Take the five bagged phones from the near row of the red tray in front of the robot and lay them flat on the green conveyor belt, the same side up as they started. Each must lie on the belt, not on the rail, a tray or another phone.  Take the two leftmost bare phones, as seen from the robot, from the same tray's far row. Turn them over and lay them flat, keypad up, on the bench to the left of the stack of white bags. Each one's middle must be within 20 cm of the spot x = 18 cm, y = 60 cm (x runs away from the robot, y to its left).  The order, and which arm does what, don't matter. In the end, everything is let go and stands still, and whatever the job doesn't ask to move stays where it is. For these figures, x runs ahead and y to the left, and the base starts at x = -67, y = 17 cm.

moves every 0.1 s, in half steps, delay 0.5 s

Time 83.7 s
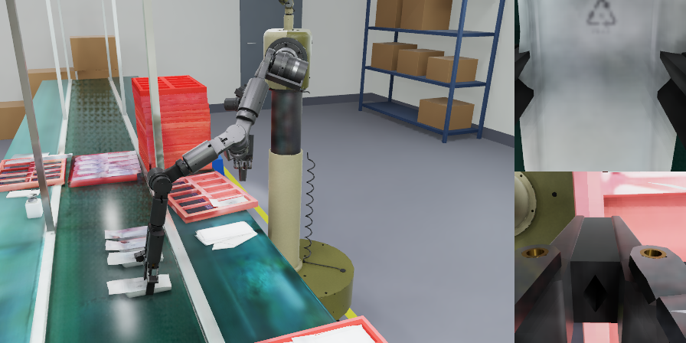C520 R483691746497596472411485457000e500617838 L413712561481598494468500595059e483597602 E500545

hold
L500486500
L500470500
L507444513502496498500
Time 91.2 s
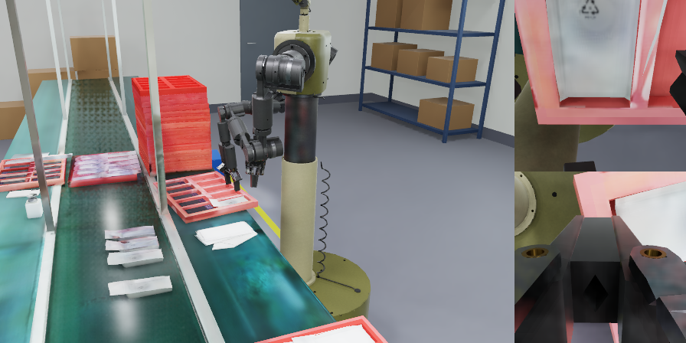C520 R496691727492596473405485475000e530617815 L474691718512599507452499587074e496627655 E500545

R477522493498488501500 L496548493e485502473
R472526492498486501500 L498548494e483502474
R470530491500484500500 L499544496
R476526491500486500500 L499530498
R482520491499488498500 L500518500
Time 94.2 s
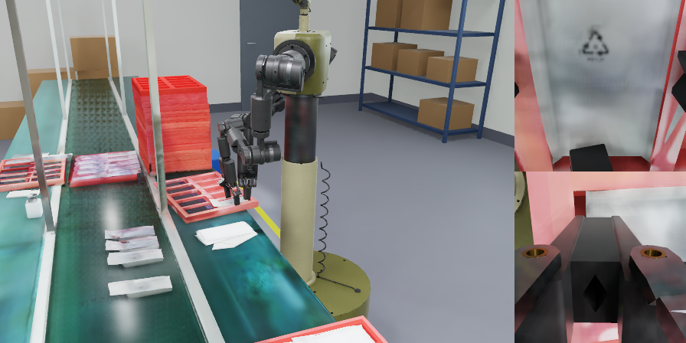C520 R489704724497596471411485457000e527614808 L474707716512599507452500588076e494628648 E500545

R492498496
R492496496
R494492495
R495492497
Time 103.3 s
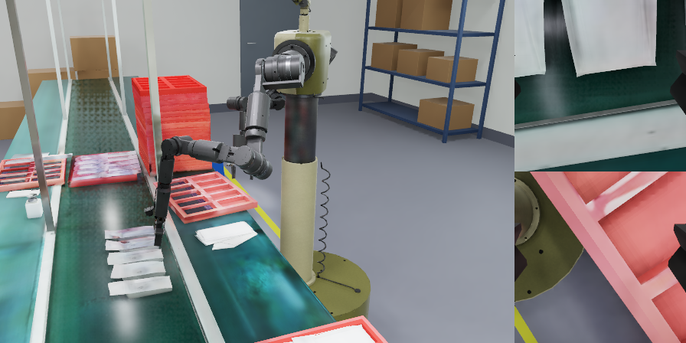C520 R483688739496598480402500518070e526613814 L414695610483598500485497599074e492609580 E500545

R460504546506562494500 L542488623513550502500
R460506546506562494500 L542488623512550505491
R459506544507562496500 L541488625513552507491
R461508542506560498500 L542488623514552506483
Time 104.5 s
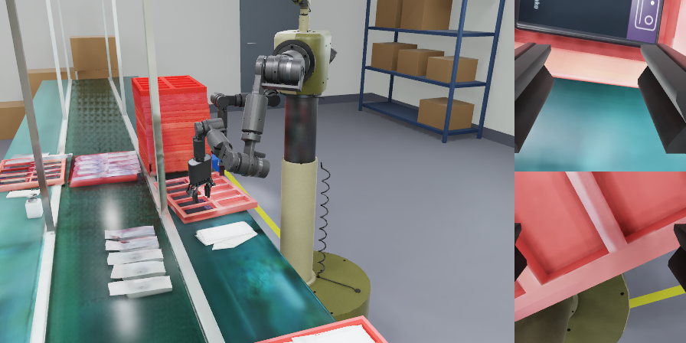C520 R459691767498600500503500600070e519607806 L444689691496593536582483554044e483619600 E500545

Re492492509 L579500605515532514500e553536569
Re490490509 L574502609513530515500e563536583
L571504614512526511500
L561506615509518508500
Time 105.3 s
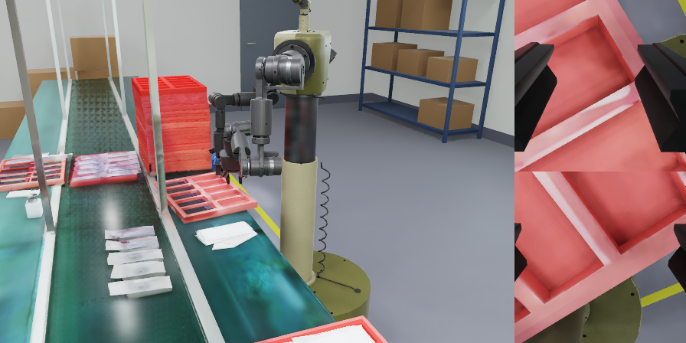C520 R456691769497600500513500599070e517605807 L477689739504583556600498495042e494630624 E500545

Re490490509 L510502532
Re490490509 L507502515e523498520
L501498504e522500510
hold
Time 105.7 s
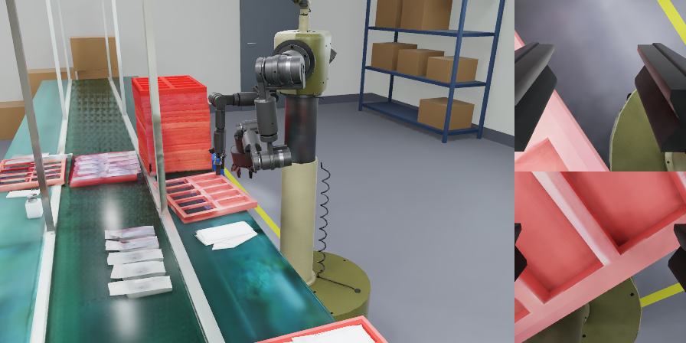C520 R456691769497600500513500599070e517605808 L487691761506581558599502487042e504632643 E500545

hold
hold
B500501505
B501501511
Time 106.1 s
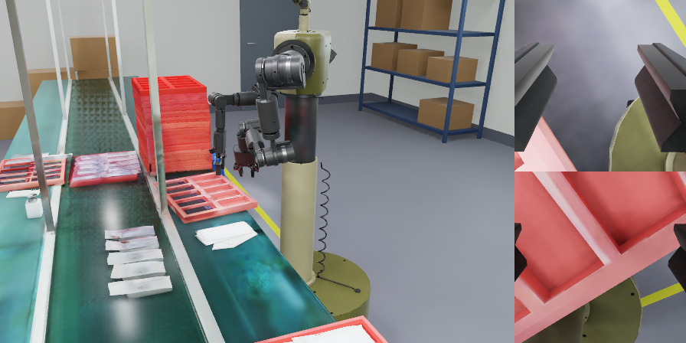C520 R456691769497600500513500599070e516604809 L489692767506581558599503487042e507631650 E500545

B501501516
B502501518
B502501520
B502501521
B502500521
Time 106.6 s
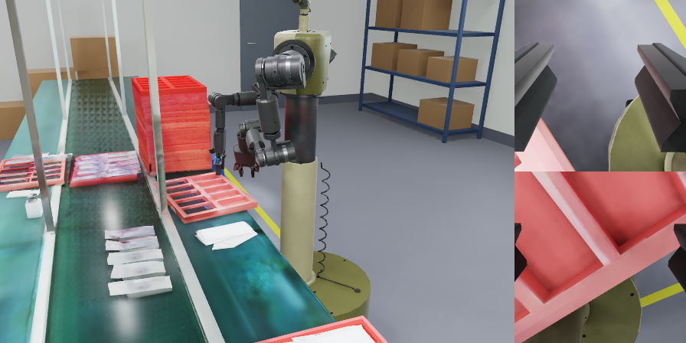C520 R456691769497600500513500599070e516604809 L489692767506581558599502487042e508631650 E500545

B503500521
B503500521
B503500521
B503500521
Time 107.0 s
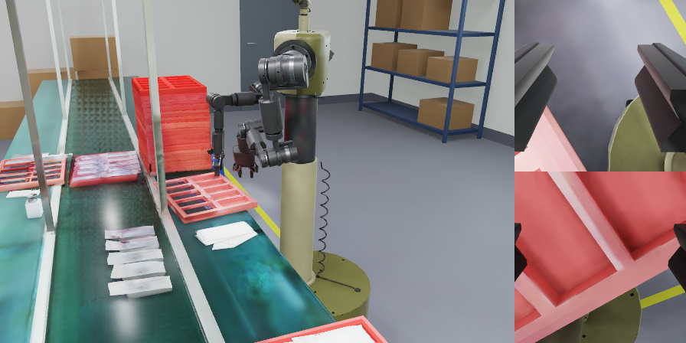C520 R455691766497600500510500600070e513604808 L487692765504581558599502490042e510631648 E500545

B503500521
B503500521
B503499521
B503499521
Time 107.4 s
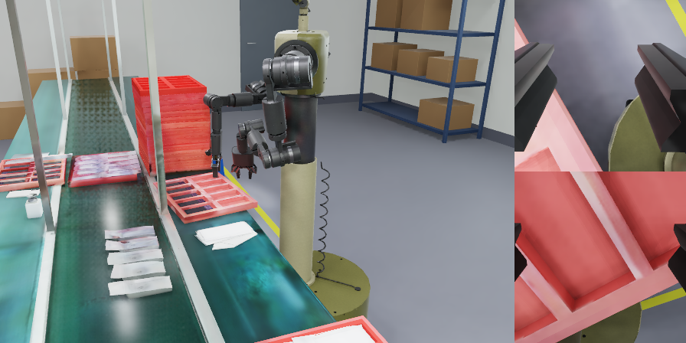C520 R452691761497600500505500600070e509604805 L485692762501581558600502494042e512631646 E500545

B503499521
B503500521
B503500520
B503500521
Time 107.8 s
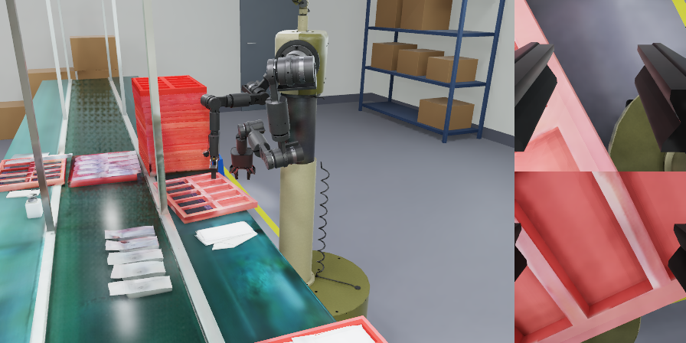C520 R450691757497600500501500600070e505604803 L483692758499581558600502498042e515631644 E500545

B503499521
B504499521
B504499521
B504500521
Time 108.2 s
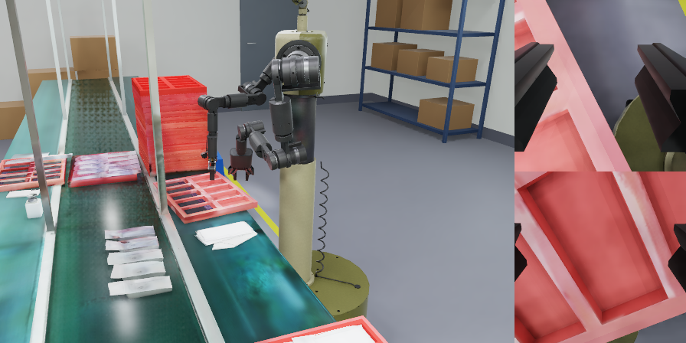C520 R449691753497600500497500600070e502604801 L481692755497581558600502502042e517631643 E500545

B503500521
B503500521
B503499521
B503499521
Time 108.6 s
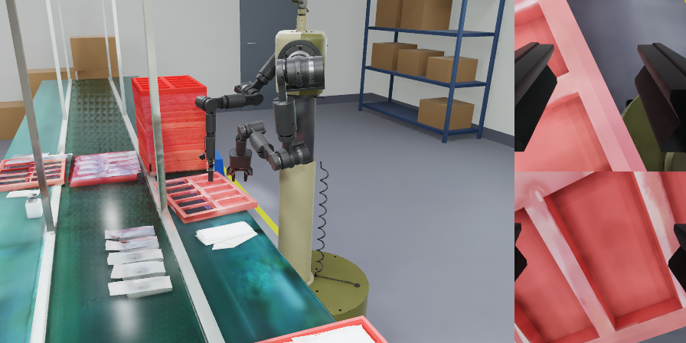C520 R447691748497600500493500600070e498604799 L479692752494581558600502507042e520631641 E500545

B503499520
B503499521
B503500521
B503500521
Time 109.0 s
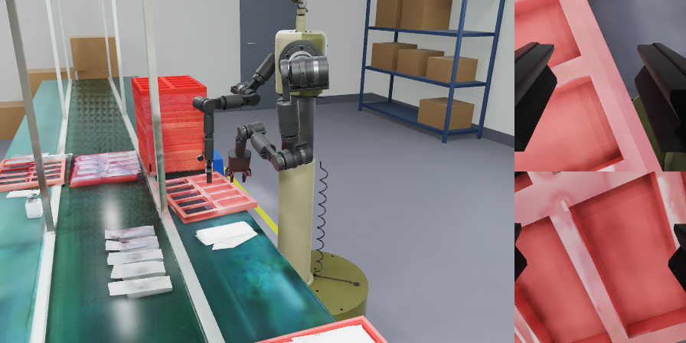C520 R445691743497600500489500599070e494604796 L477692749492581558599502511042e523631640 E500545

B503500521
B503499521
B503499521
B503499521
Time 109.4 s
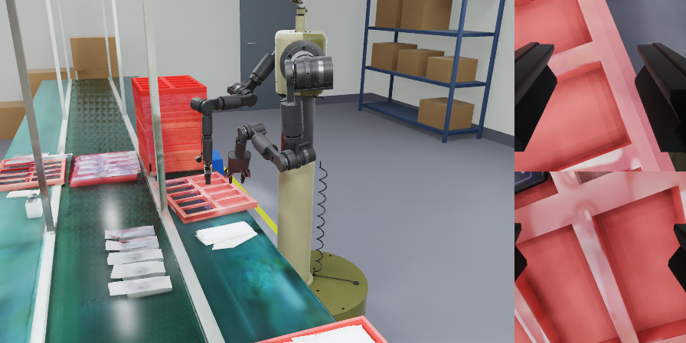C520 R444691739497600500485500599070e491604794 L476692746490581557599502515042e526631638 E500545

B503499521
B503499520
B503499520
B503499521
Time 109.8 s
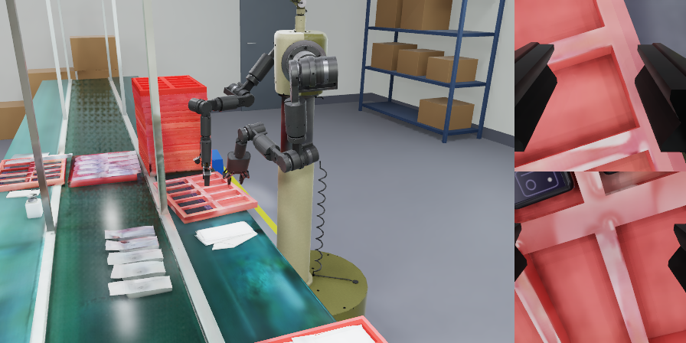C520 R443691734497600500481500598070e487604791 L474692742487581557598502519042e528631637 E500545

B503500521
B503500521
B503499521
B503499521
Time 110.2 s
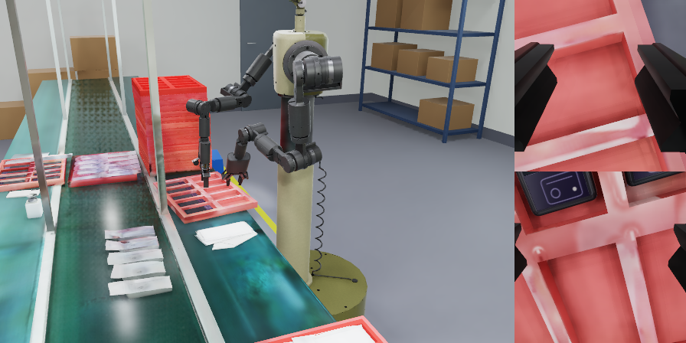C520 R442691730497600500477500597070e484604788 L473692739485581556597502522042e531631636 E500545

B503499521
B503499521
B503499521
B503499521
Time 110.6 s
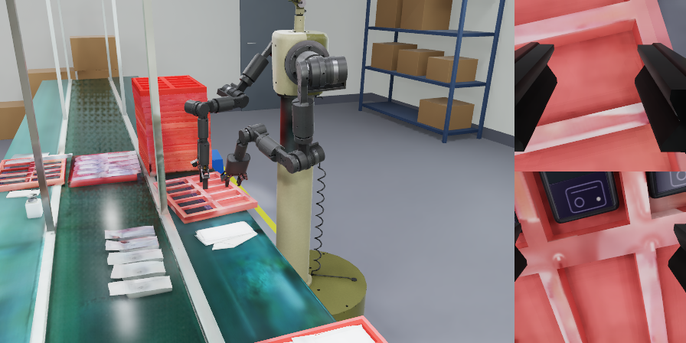C520 R441691725497600499473500596070e481604785 L472692736483581556596502526042e534631635 E500545

B503499521
B503499521
B503499521
B503500521
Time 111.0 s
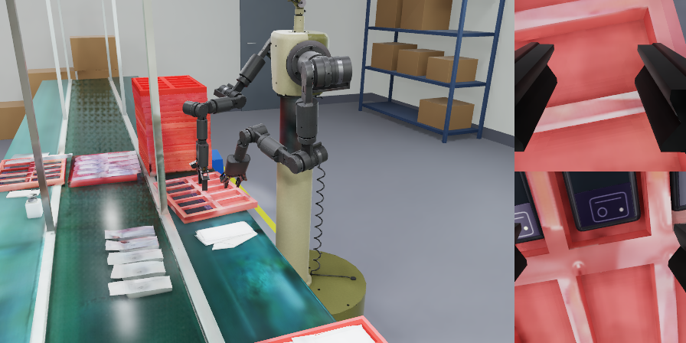C520 R440691720498600499470500595070e478604782 L471692732480581555595502530042e537631634 E500545

B503500521
B503499521
B502499521
B502499520
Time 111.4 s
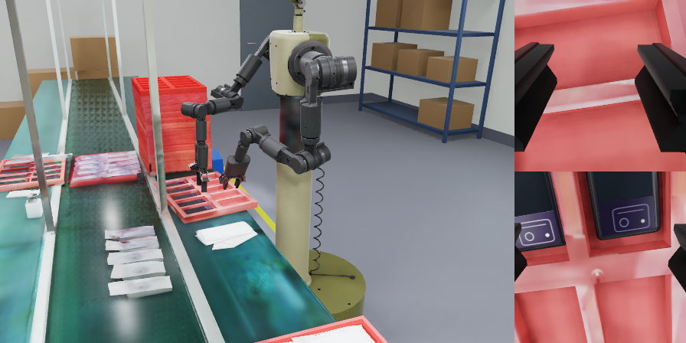C520 R440691716498600499466500594070e475604779 L470692729478581554594502534042e540631633 E500545

B503499521
B503499521
B503499521
B503499521
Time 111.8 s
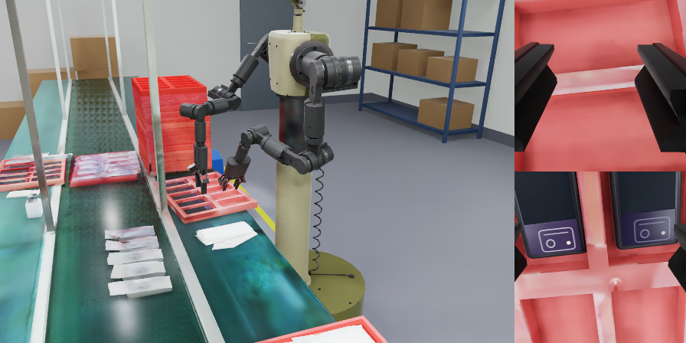C520 R440691711498600499462500592070e472604775 L469692725476581553592502538042e543631633 E500545

B503499521
B503499521
B503499521
B503499521
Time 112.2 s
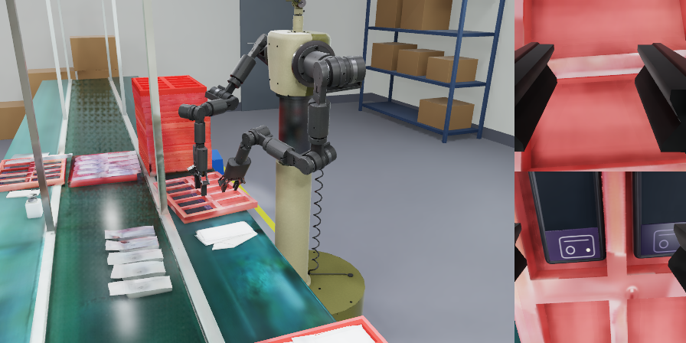C520 R440691706498600499458500591070e469604772 L468692721474581552591502542042e546631632 E500545

B502499520
B502499515
B502499509
hold
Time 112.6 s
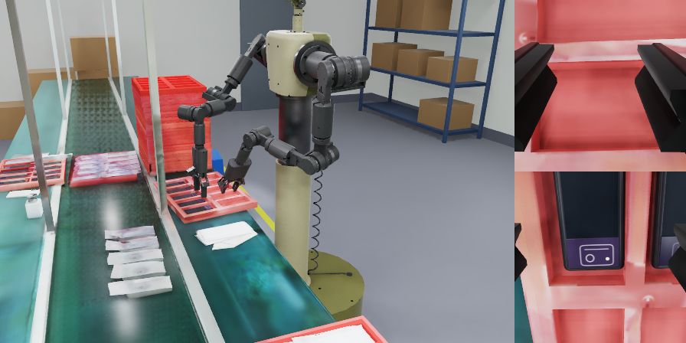C520 R440691701498600499455500589070e467604768 L468692718472581551589502545042e549631632 E500545

hold
hold
hold
hold
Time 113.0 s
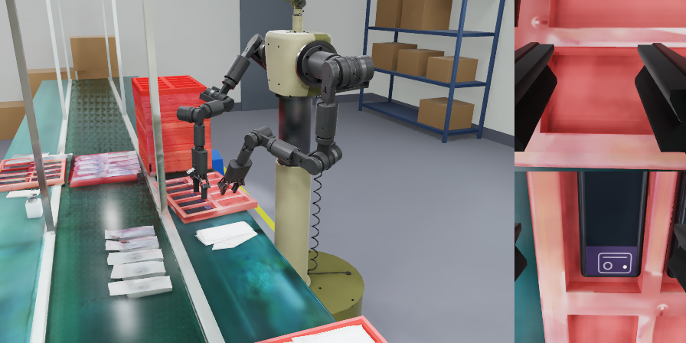C520 R440691697498600499451500587070e465604765 L468692715470581550587502548042e552631631 E500545

R496504501 L492500497499500504491
R493510502 L485502495497500508491
R486520504 L470506489493500514483
R482528504 L455506484489500519483e510500514
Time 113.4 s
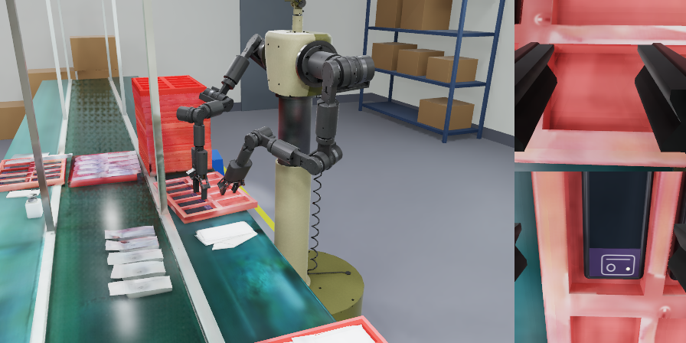C520 R440691696498600499451500587070e464604764 L468692714470581550587502549042e553631631 E500545

R482536504 L445512481487502525483e511500517
R484542503500502500500 L442518479486502529487
R492538504 L455522482488500523490
R497532501 L467524486488500517493
R500522500 L481518493492500512500
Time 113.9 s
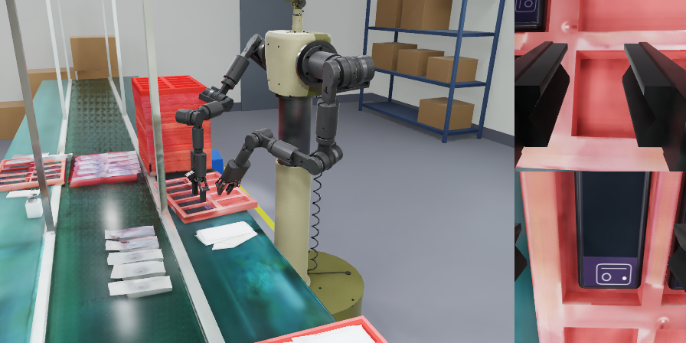C520 R439695697498600499451500587070e464604764 L462692712463580547587512549024e553631632 E500545

R500512500 L492514497495500509500
R500504500 L498516499
L500516500
L500516500
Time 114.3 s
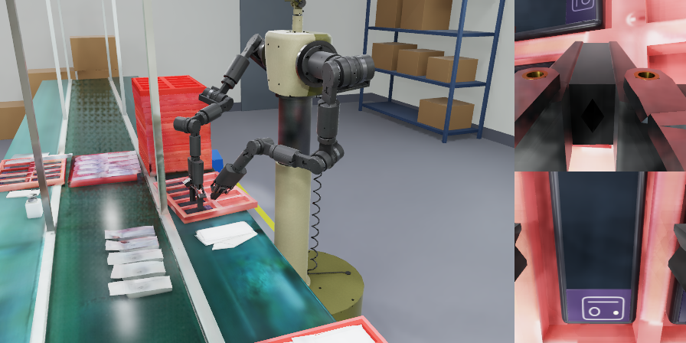C520 R436703698498600499452500588070e464603762 L451697708449577539583532545000e555631634 E500545

L498516499
Re491492501 L496508499
Re491492501 L493502495e500498506
L493500495
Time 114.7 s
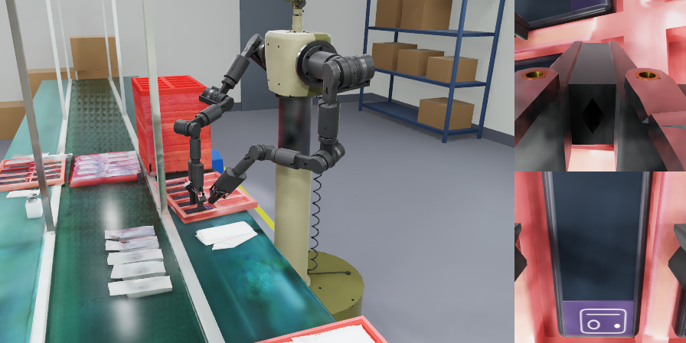C520 R436705698498600499452500588070e465603762 L450700707445575536581538544000e556631635 E500545

L494500498
L494500498
L496500499
L498494499
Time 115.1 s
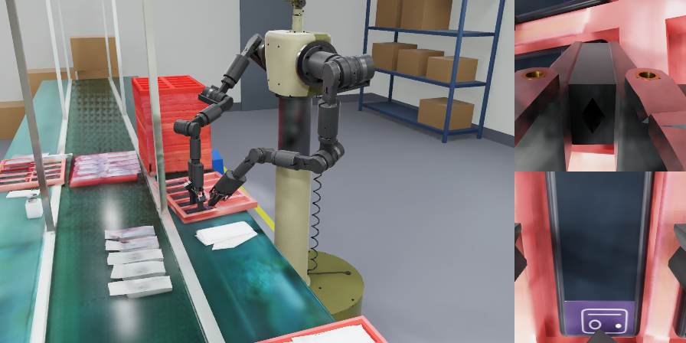C520 R436705697498600499452500588070e464602762 L449703707445575536581538544000e556631636 E500545

L502486501
L504478501
L506474502
L508486503503502497540
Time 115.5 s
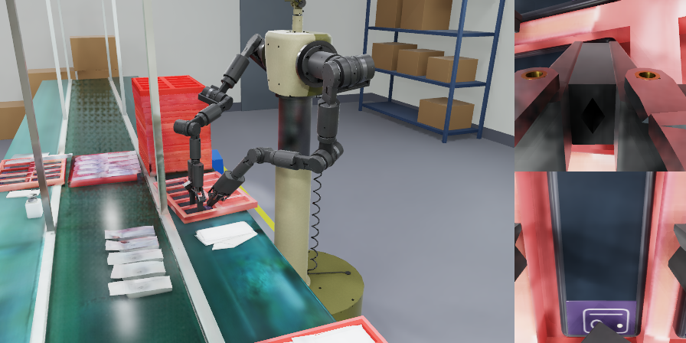C520 R436705697498600499452500588070e464602762 L448703707445575536581538545000e555631636 E500545

L508498503505502493540
L511498506507500486535
L518498510512500479516
L521498512515500476500
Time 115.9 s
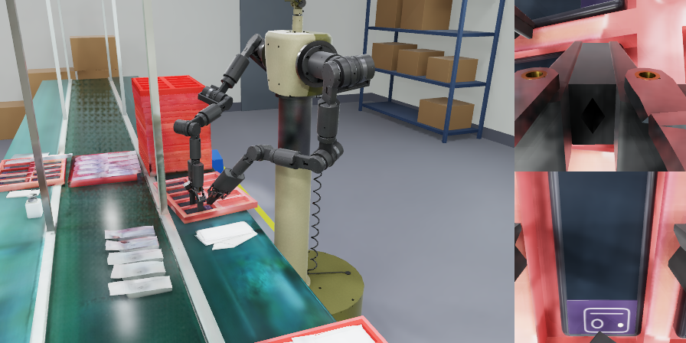C520 R436705697498600499451500587070e464602762 L448700707445575536581538545000e555631636 E500545

L524500515516500474500
L516508510512500477500
L507512505509500480500
L503510503505500487500
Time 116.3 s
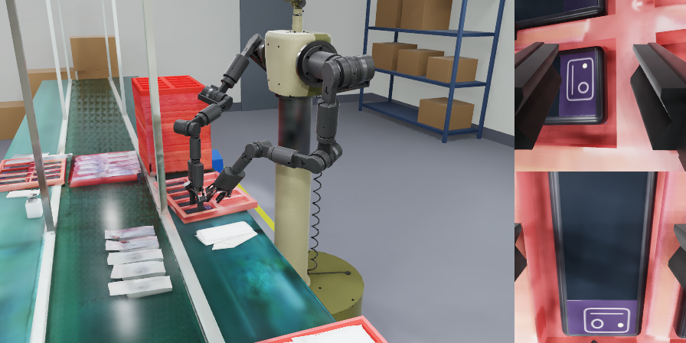C520 R436705697498600499451500587070e464602762 L451699708452578540584529545039e553631634 E500545

L499506502505500493500
hold
Re491492501 Le493498491
Re491492501 Le494498492
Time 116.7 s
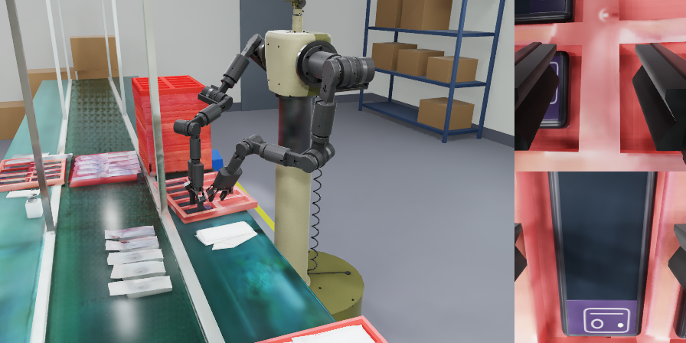C520 R436705697498600499451500587070e464602762 L455700710466581549588508548040e547629633 E500545

hold
hold
hold
hold
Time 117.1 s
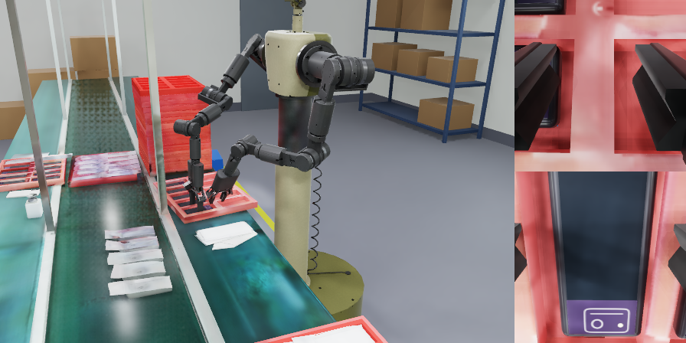C520 R436705697498600499452500587070e464602762 L455701711470581551588503548040e543628632 E500545

L498496499497500503491
L496494499495500507491
L493492495493500514483
L489488494491500520483
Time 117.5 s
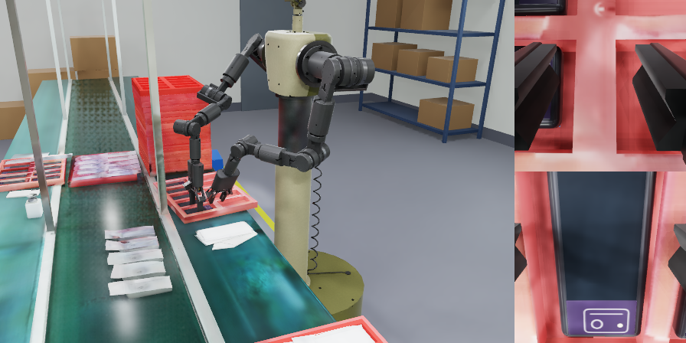C520 R436705697498600499452500588070e463601762 L455701711470581551588503547040e543628631 E500545

L488490492487500525483
L485492488486500527488
L488500492488500523491
L489506494489500519494
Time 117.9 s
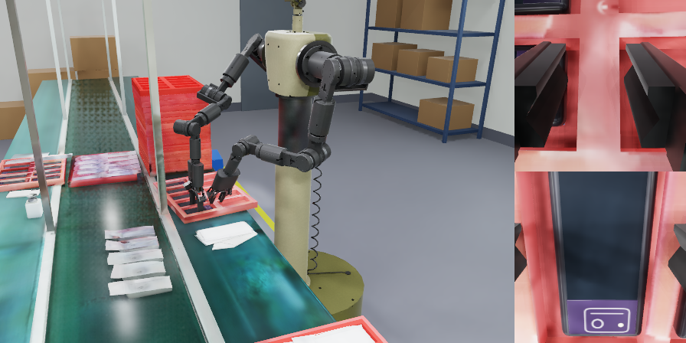C520 R436705697498600499452500587070e463601762 L454700710467581548588508547029e545628632 E500545

L494504498492500512500
L498506499495500507500
L500502500
Le509500510
